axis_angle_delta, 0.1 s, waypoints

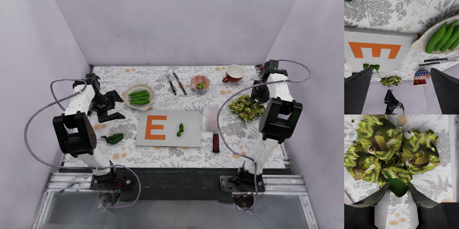R 398 -412 109, 30 -10 -95, -30 -95 0, 25. L 329 284 134, 13 -26 -96, 97 24 7, 93. Camera -198 2 934, 53 2 -85, 2 -100 -2

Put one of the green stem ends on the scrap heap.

right position: 0.9 -1.4 -1.8; rotation: -0.20 -0.55 0.81 0.8; gripper: 1.9
left position: 0.0 -0.1 0.0; rotation: 0.51 0.77 -0.40 0.5; gripper: 9.3
